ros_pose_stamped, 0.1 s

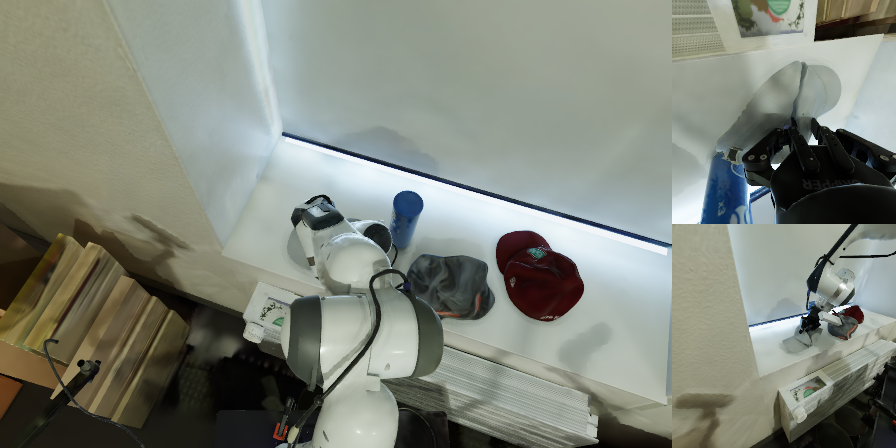R 599 8 86, 40 28 -88, 37 82 43, 30. Camera 35 1 1278, 46 0 -89, 2 -100 1
pose: {position: {x: 0.5989, y: 0.0084, z: 0.0864}, orientation: {x: 0.229, y: 0.941, z: 0.187, w: 0.165}}
gripper: {position: 0.0299}

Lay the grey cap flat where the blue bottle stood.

pose: {position: {x: 0.5945, y: 0.0070, z: 0.0802}, orientation: {x: 0.225, y: 0.942, z: 0.181, w: 0.173}}
gripper: {position: 0.0003}
